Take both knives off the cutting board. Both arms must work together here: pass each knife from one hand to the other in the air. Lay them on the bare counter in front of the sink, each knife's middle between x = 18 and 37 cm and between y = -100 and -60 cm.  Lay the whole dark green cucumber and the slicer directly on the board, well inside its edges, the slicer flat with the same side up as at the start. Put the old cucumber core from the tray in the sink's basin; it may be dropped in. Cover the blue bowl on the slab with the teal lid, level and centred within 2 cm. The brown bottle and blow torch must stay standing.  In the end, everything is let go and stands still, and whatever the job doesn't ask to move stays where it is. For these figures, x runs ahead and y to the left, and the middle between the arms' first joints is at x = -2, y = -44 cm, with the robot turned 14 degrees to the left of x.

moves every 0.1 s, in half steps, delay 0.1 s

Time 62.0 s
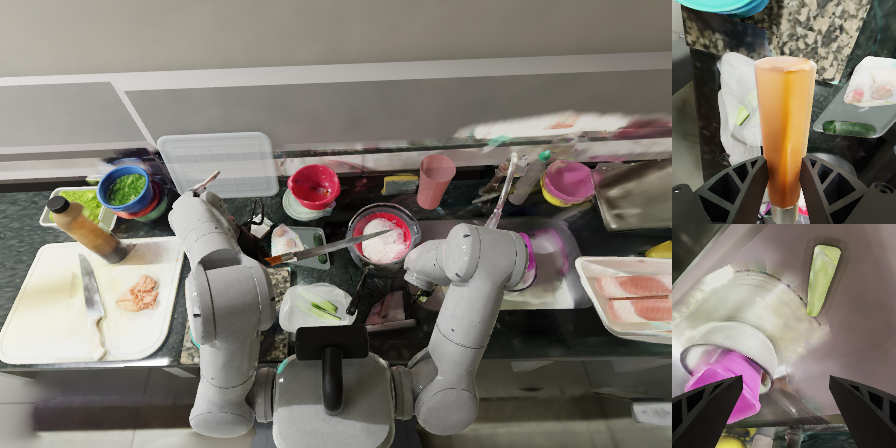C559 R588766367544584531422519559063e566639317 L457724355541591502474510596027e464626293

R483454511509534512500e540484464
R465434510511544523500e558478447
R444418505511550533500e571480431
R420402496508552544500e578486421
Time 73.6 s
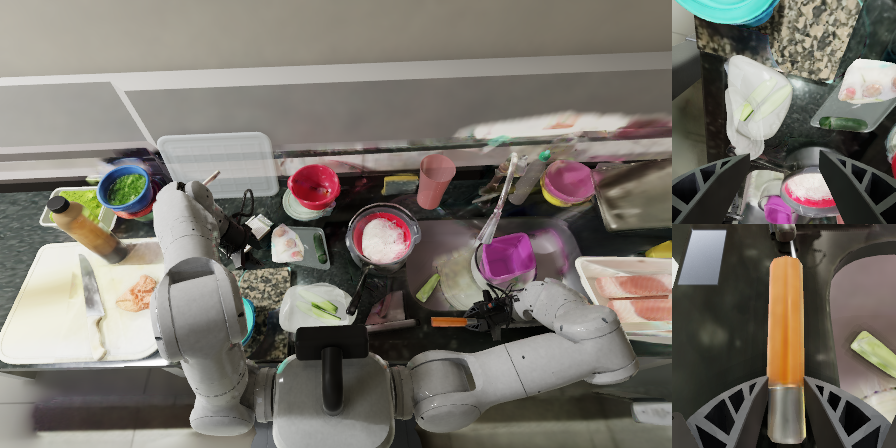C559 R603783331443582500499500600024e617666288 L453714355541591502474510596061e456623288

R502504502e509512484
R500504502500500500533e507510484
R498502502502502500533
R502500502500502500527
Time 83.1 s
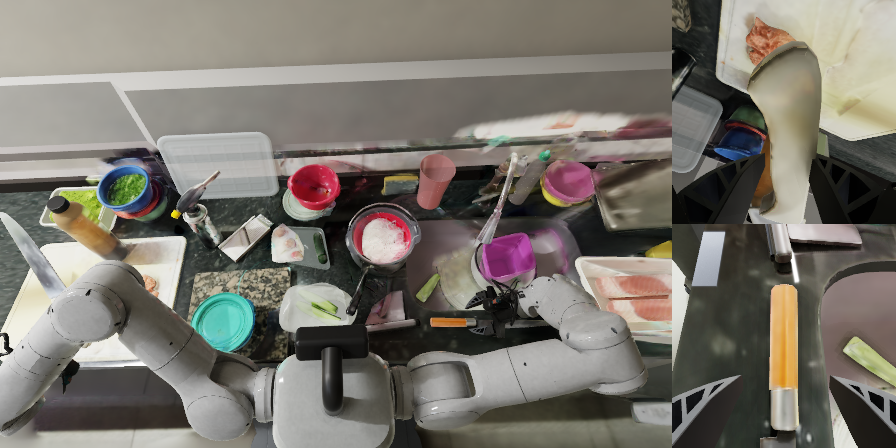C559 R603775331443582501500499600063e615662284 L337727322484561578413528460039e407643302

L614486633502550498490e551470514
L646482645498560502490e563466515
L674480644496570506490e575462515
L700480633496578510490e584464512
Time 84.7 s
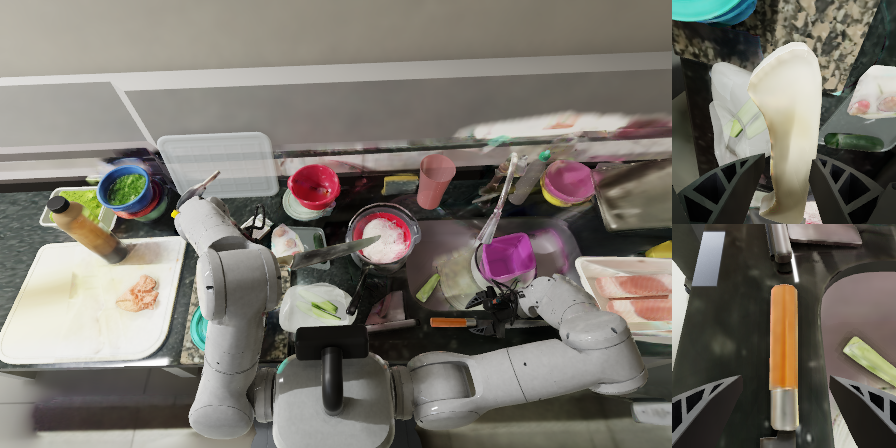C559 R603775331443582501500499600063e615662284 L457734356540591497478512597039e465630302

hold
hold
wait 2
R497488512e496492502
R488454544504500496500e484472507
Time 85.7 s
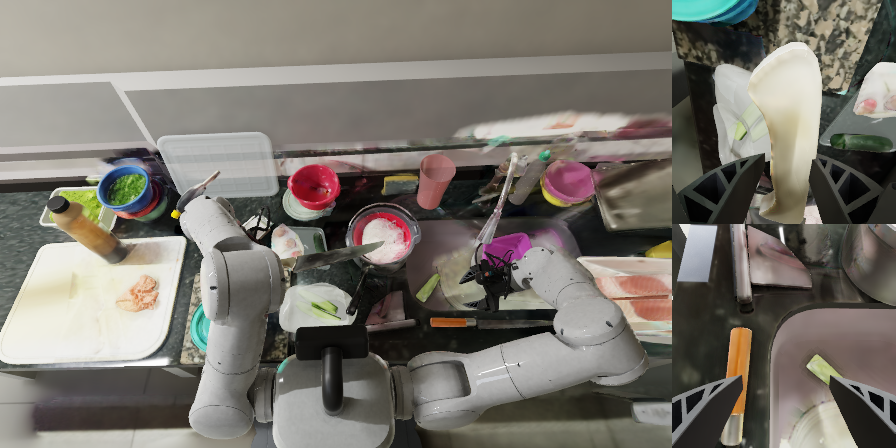C559 R591750351447585504498495600063e604648288 L457734355540592497479513597039e466630302

R327350552498478494500e401414518
R311374512488474493500e395426515
R311404476482474493500e397438513
R334434455480476493500e406454508
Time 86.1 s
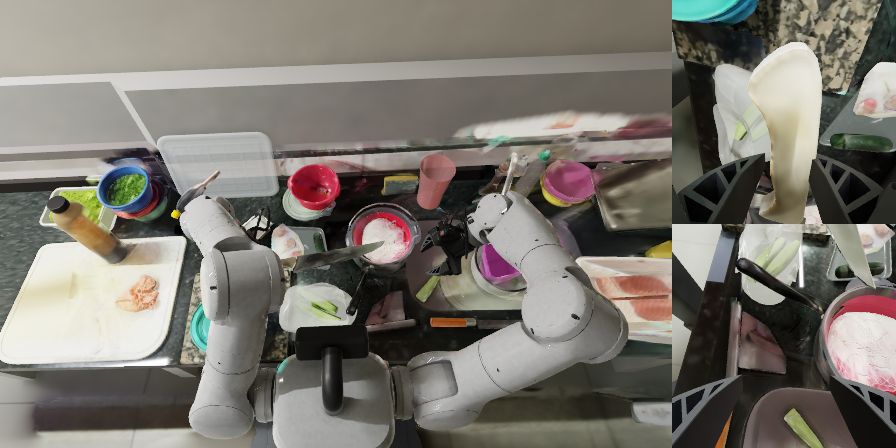C559 R553723355449586490483502599063e586633291 L457734355540592497479513597039e466630302

R374460448482480493500e426468505
R426482463488486495500e454482502
R471496483496494498500e482494501
R494500496
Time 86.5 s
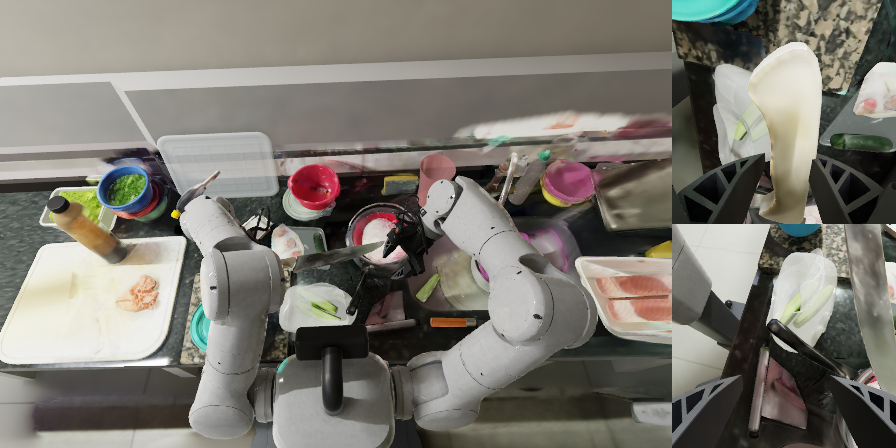C559 R536718347453586477474511596063e575628292 L457734355540592497479513597039e466630302

hold
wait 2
R479498517502502498500e485498511
R421496555504506496500e448498540
R340500585506508496500e401504572
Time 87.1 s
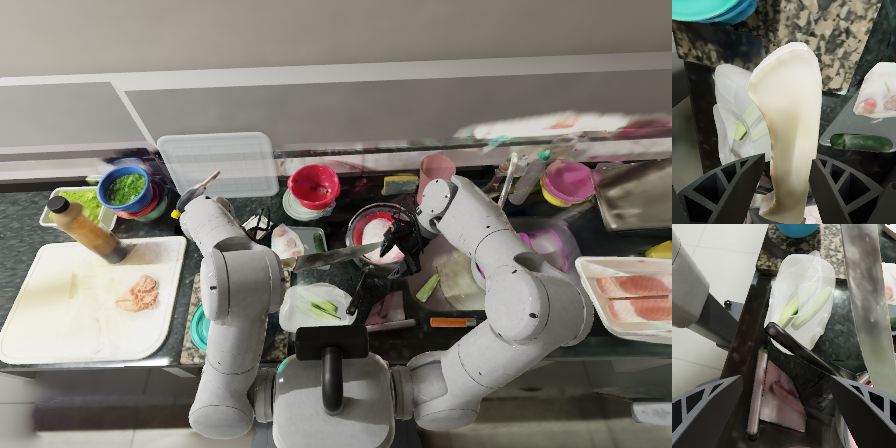C559 R529717352453586480477510597063e568628296 L457734355540592497479513597039e466630302

R270516578504504500500e370518588
R236536536498500504500e362536586
R254546491492496508500e379544569
R333534473490494508500e420536542
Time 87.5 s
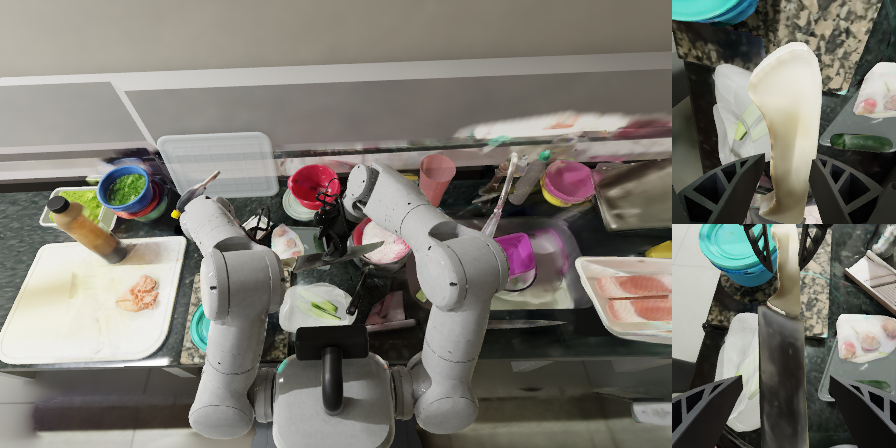C559 R480723362450585481480510597063e548632310 L457734355540592497479513597039e466630302

R431516483494496502500e465518516
R484502499
hold
hold
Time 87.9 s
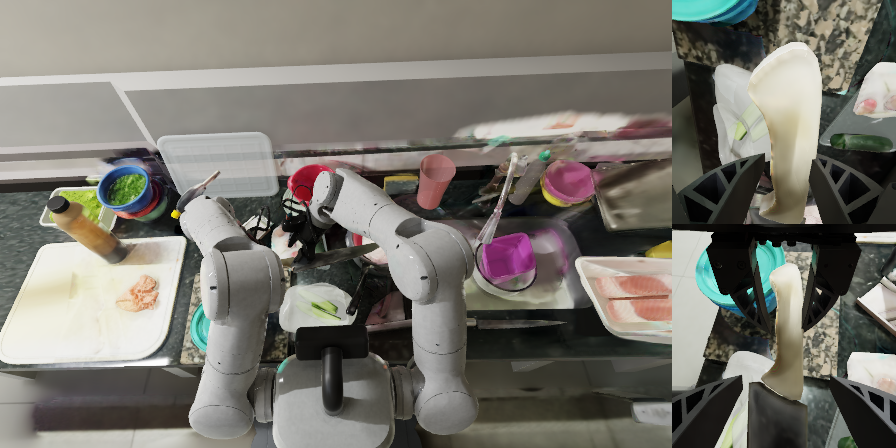C559 R471724360450584478479513597063e539636314 L457734355540592497479513597039e466630302

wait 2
R488520495e488504501
R467556484e466514506
R465568478e460518508
R485542485e478510505
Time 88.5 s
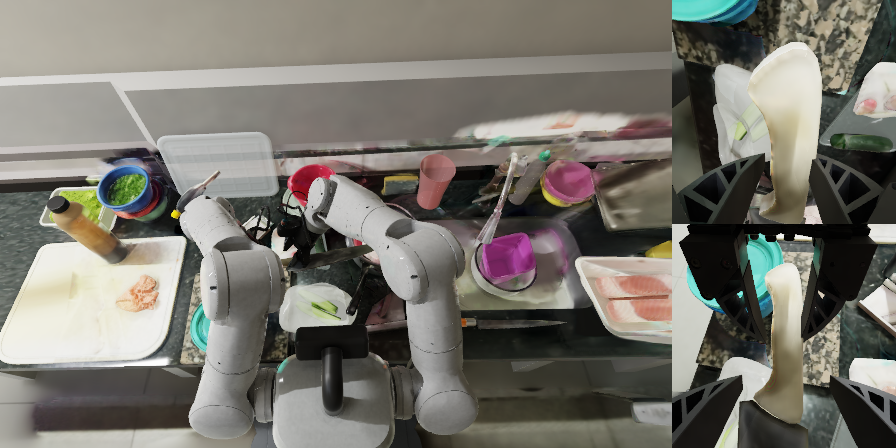C559 R466733357450584478478513597063e536637315 L457734355540592497479513597039e466630302

R498510498
hold
hold
hold
R500500502502502502460
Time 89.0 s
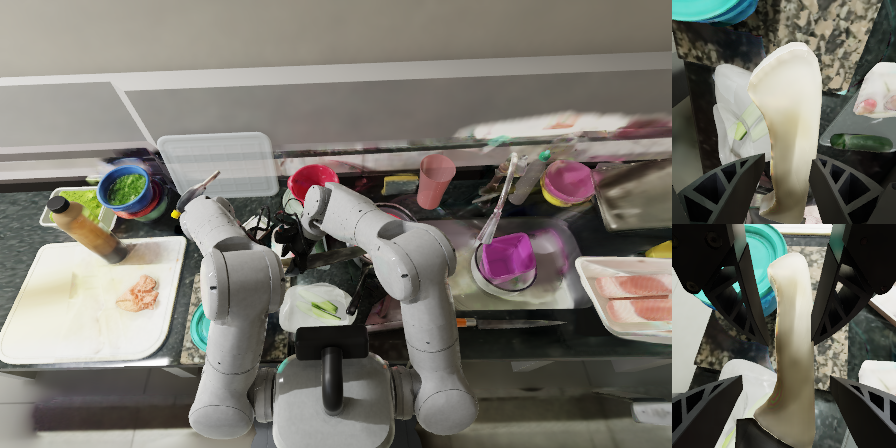C559 R466734357450584477478513597063e534638315 L457734355540592497479513597039e466630302

R500500502502502502460
R502500500500500500460
R500500502500500500462
R500500502500500500462
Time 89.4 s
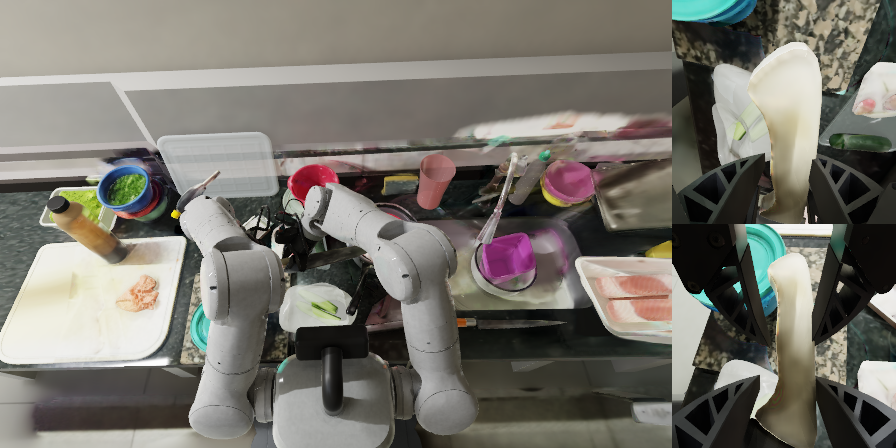C559 R466734357449583478479513597039e534638315 L457734356540592497479512597039e466630302

R500500500500500500462
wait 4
L500500498500500500523
L500500498500500500523
L500500500500500500519
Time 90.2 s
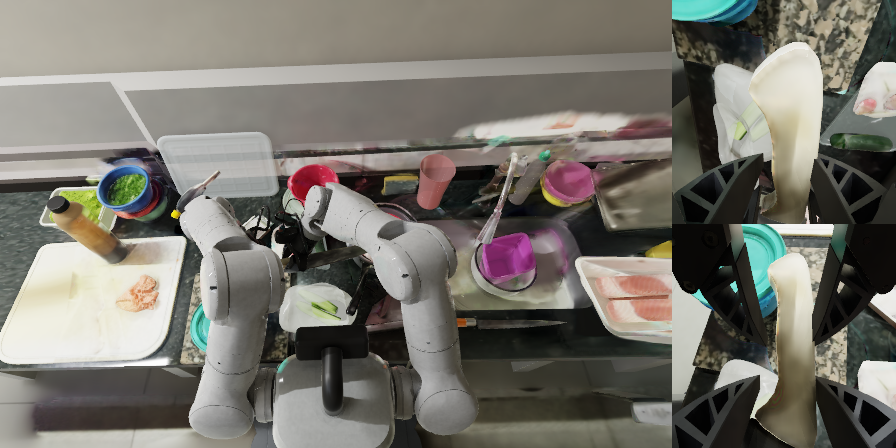C559 R466734357449583478479513597039e534638315 L457734355540591496479513597057e466630302

L498498504
hold
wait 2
L496492502
L492484502
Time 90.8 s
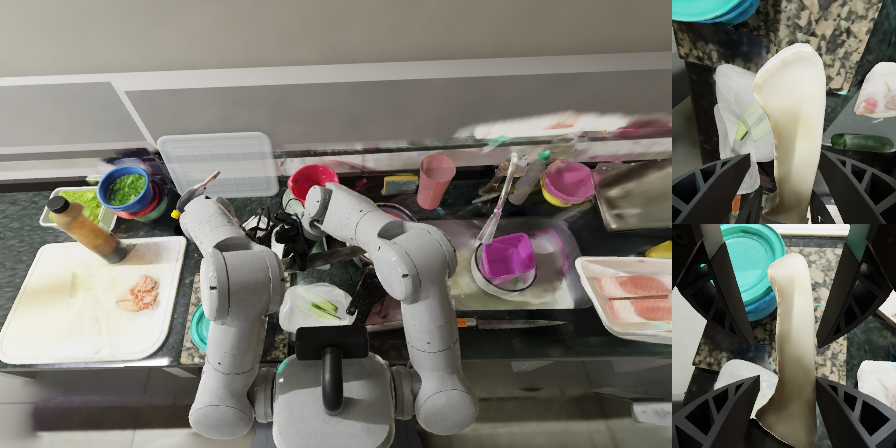C559 R466734357449583478479513597039e534638315 L457734355540592497479513597060e465629301

L486468501e463482478
L480454503e453476472
L490458508
L494472504
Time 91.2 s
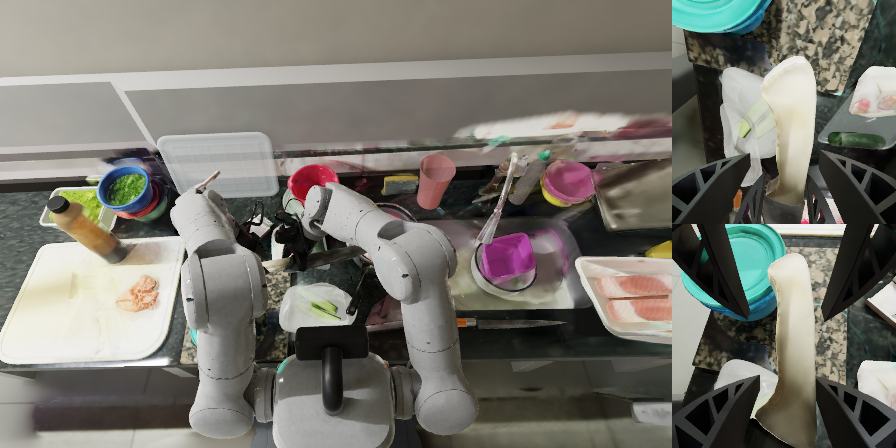C559 R466734357449583478479513597039e534638315 L454726356540592497479513597060e460627298

L496488500
L498496500e484496493
Le486496495
hold
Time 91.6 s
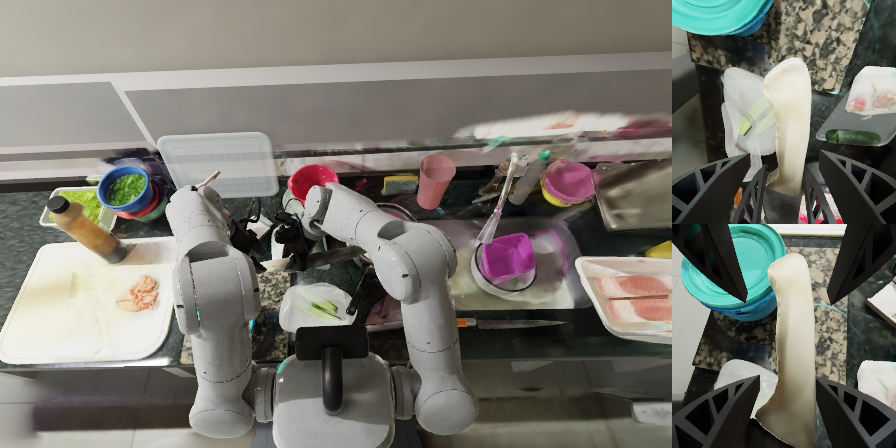C559 R466734357449583478479513597039e534638315 L453725356540592497479513597060e459626297

hold
hold
R518500511502502500490e508498500
R565504533506502496490e528492501
R632510556510504494490e556488502
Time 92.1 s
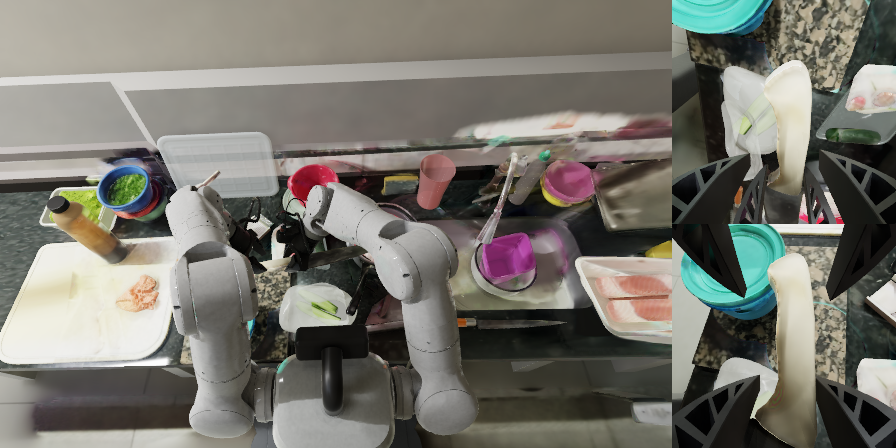C559 R471735359451584480479511597039e539637315 L453725356540592497479513597060e458626296

R691518561512506493490e584484500
R735530538508508492490e604486495
R752540499500508496490e617492489
R749554447490506500490e625500484
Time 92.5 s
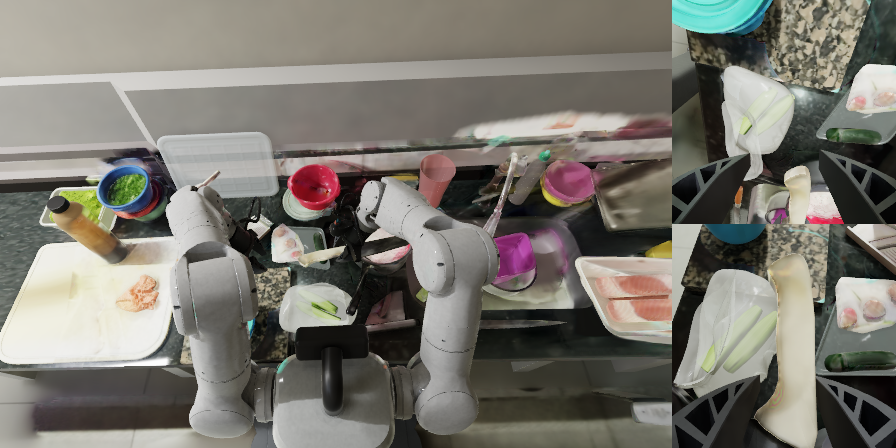C559 R516741367454588486481506598039e556636314 L453725356540592497479513597060e458626296

R723562398482502505490e625510478
R678564360475498513490e619518473
R629556342475498519490e605524469
R581544347477498521490e587524470
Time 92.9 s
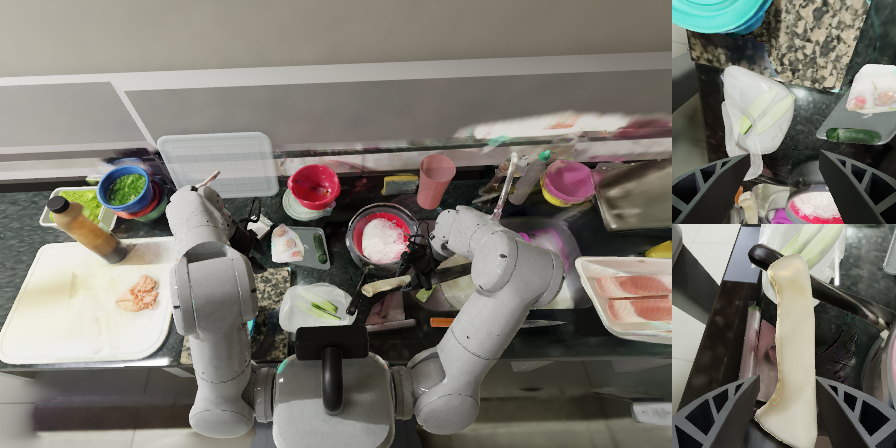C559 R555753341449582472477519596039e578638310 L453725356540592497479513597060e458626296

R544530376481498519490e565522475
R517516423487500513490e539516486
R503504470496500508490e514506495
R500500494
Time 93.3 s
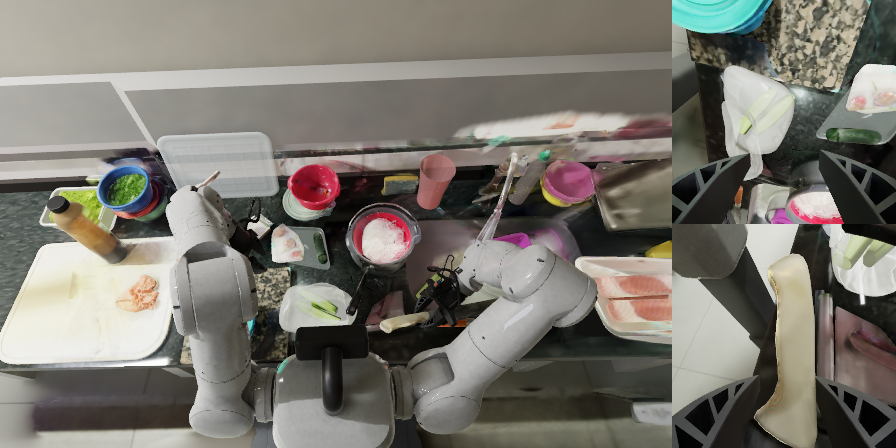C559 R560757324442573464474525593039e589642306 L453725356540592497479513597060e458626296

hold
hold
hold
R508504498502502498490e504500496
R530518499508508496490e515502485
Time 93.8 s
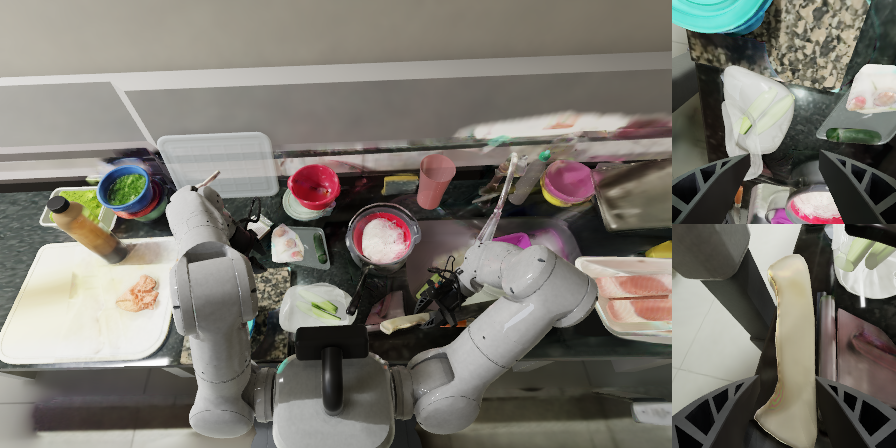C559 R561757324442574465475524594039e590642305 L453725356540592497479513597060e458626296

R552532496514516493490e531506471
R569544489516520493490e544512460
R571552481518522493490e552518454
R563556475520522495490e552524450
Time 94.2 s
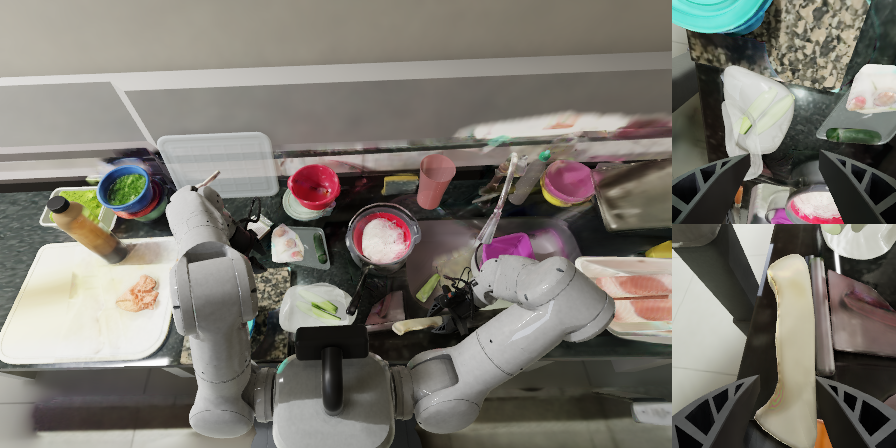C559 R574766323444581482487513598039e597644299 L453725356540592497479513597060e458626296

R549554468518520499490e550526452
R532548465516516503490e542528458
R517536471512512503490e531522467
R505520480508506502490e519514479
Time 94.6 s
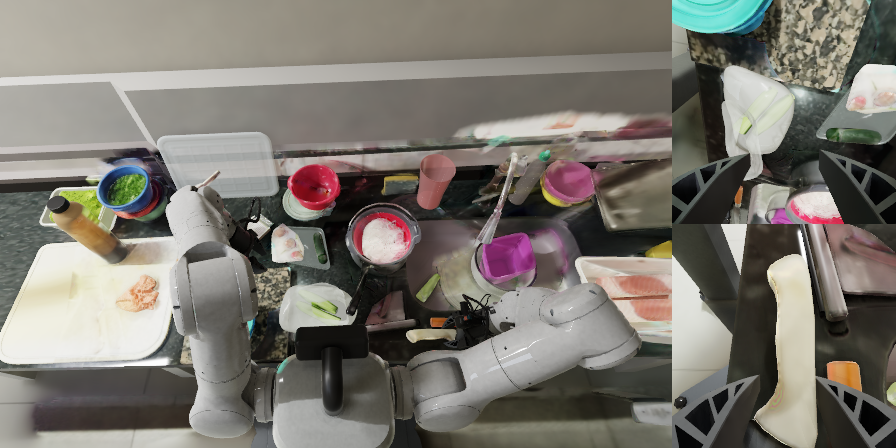C559 R583776316443582498498501600039e605648291 L453725356540592497479513597060e458626296

R500508492e508506490
hold
hold
hold
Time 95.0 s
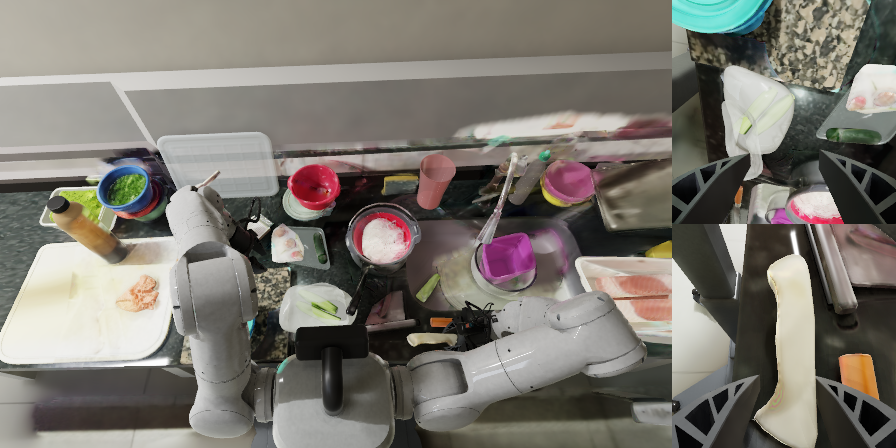C559 R583777315443582500499500600039e607650289 L453725356540592497479513597060e458626296

hold
R498510502
R498518500
R500522500
R502524502
R500516502
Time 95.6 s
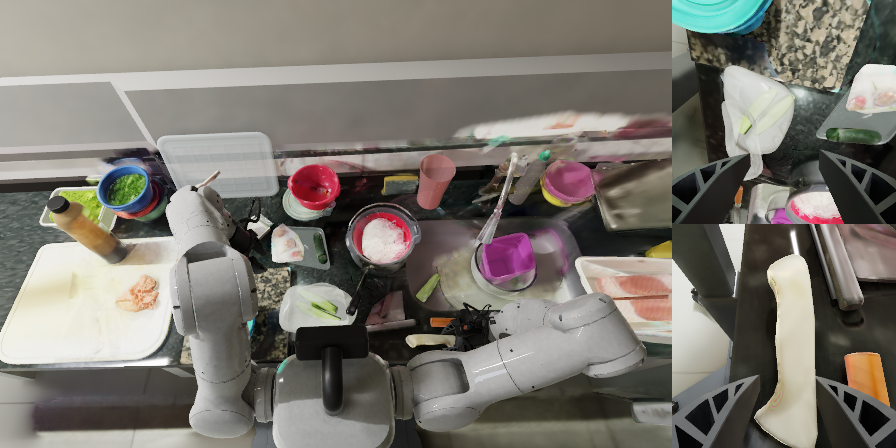C559 R583781315443582500499500600039e609653289 L453725356540592497479513597060e458626296

R500508502
R502506502
R502506502
R502506502
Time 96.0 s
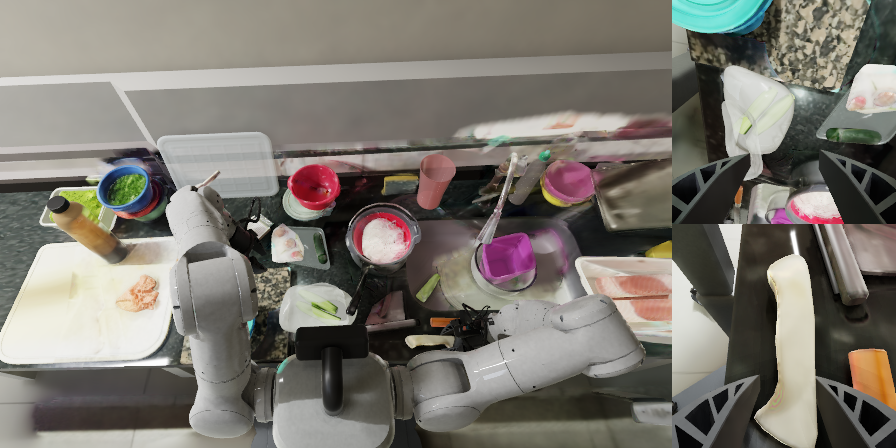C559 R582783315443582500499500600039e610655289 L453725356540592497479513597060e458626296

R502506502
R502504502500500500518
R500500502500500500518
R500500502500500500515
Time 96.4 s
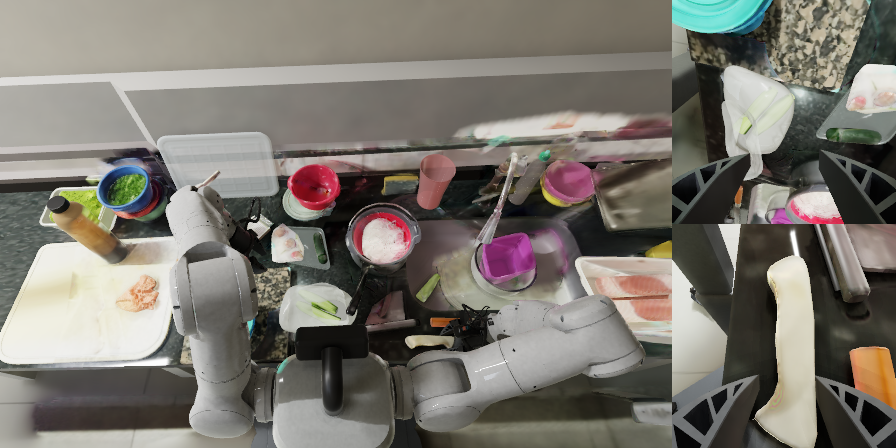C559 R582784315443582500499500600053e610655290 L453725356540592497479513597060e458626296

hold
hold
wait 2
R502488500500500500509
R500476500500500500509
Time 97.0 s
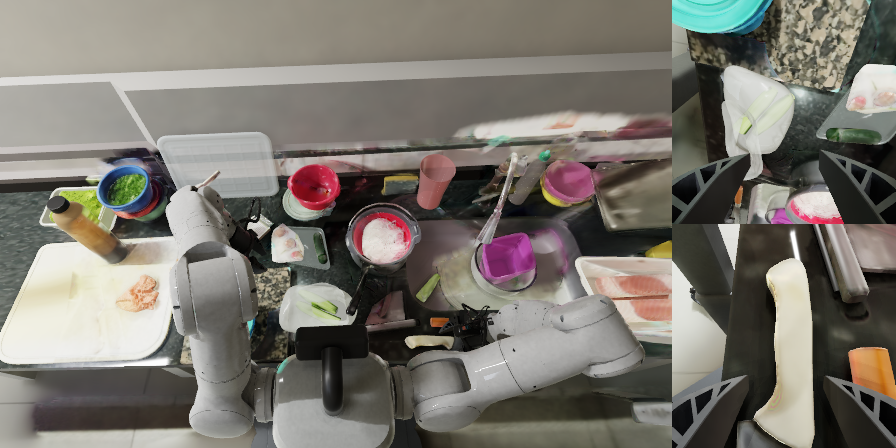C559 R582783316442582500499500600058e610654290 L453725356540592497479513597060e458626296

R500478500500500500505
R500478498
R500474498
R500470498
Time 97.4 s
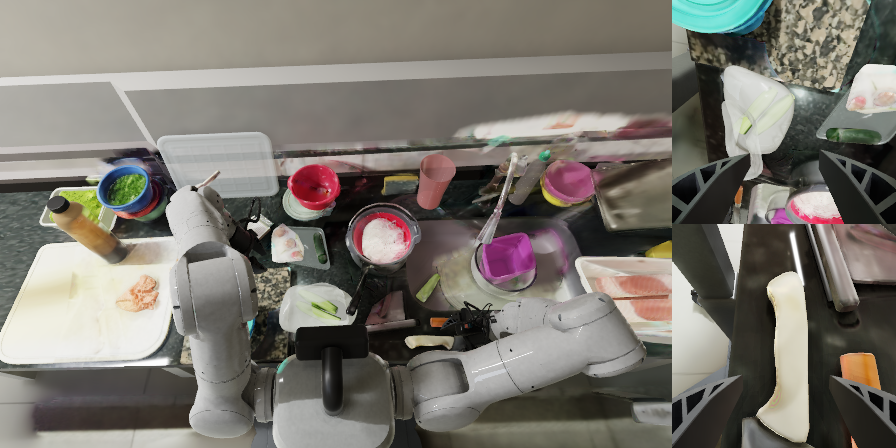C559 R583778316442582500499500600063e607650289 L453725356540592497479513597060e458626296

R500470498
R500470498
R500476498e493484480
R500476498e493486476
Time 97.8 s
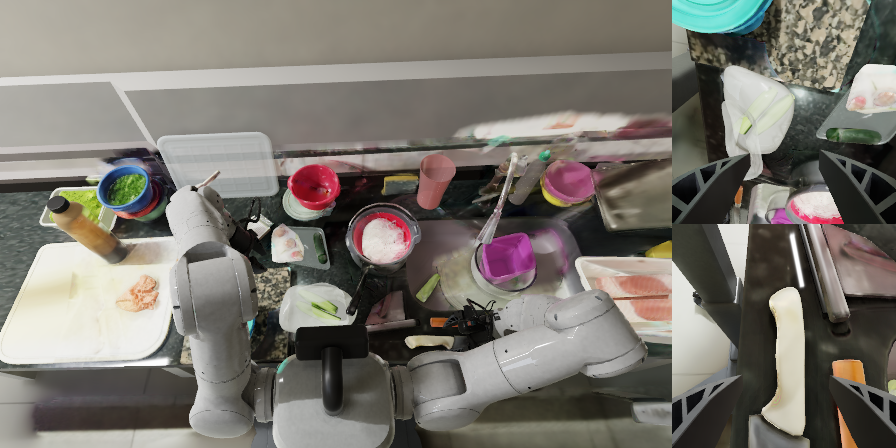C559 R583772315443582500499500600063e604646288 L453725356540592497479513597060e458626296

R498474502
R500480500
R500492498
hold
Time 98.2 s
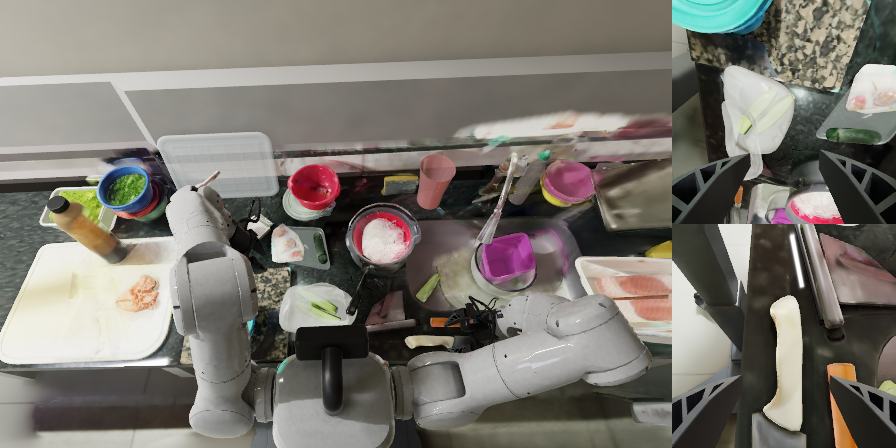C559 R583769316443582500499500600063e602644285 L453725356540592497479513597060e458626297

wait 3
L496502502e500500502
L490512506502504506500e500502506
L482524509503508514500e504504510
L475534515503512520500e505508514
L469542521505518526500e507510520
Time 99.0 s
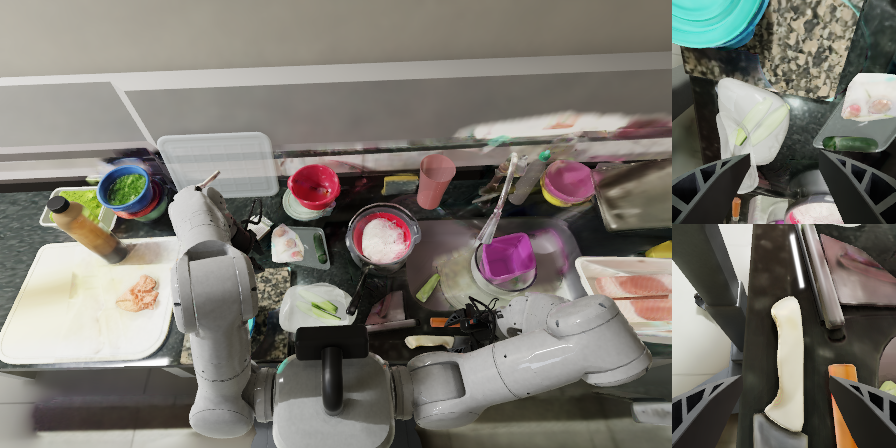C559 R583769315442582500499500600063e602644285 L449729358532595497483509598060e458627298

L467546527507522528500e511512525
L466548535509526530500e513516527
L466552543511532533500e513518531
L474552551513538531500e513520533
